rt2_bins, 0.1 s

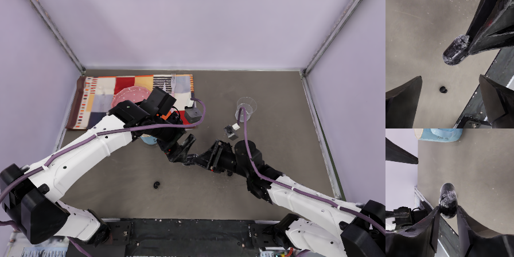R 228 -23 130, 47 78 -41, 12 -52 -84, 25. L 249 41 172, 3 -56 -83, -82 -48 30, 84. Camera 12 -10 801, 45 1 -89, 1 -100 0

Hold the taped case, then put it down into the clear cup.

0 128 128 128 128 128 128 228 130 127 128 131 139 138 14
